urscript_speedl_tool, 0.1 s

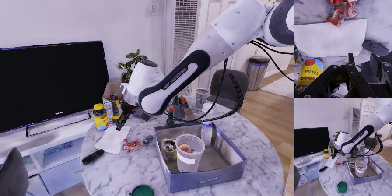R -143 436 580, -43 90 12, -29 -1 -96, 33. Camera 591, -2 45 89, 100 3 0

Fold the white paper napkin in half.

speedl(in_tool([-0.011, 0.002, 0.023, -0.02, -0.01, -0.03]), a=5)
rq_move(158)
